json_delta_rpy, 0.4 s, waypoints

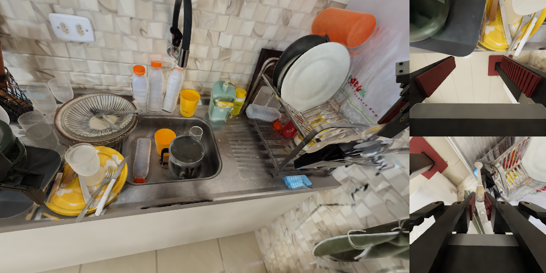R 322 -259 553, 9 -43 -90, 78 -53 33, 18. L 376 454 263, 0 -1 -100, -3 -100 1, 86. Camera 161 179 721, 62 -29 -73, -20 -96 21

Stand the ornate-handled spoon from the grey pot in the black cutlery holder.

{"right": {"position": {"x": 4.2, "y": -75.3, "z": -2.0}, "rotation": {"roll": -4.3, "pitch": 0.5, "yaw": 4.2}, "grip": 0.06}, "left": {"position": {"x": 0.1, "y": -0.1, "z": 0.1}, "rotation": {"roll": 0.1, "pitch": 0.0, "yaw": 0.0}}}
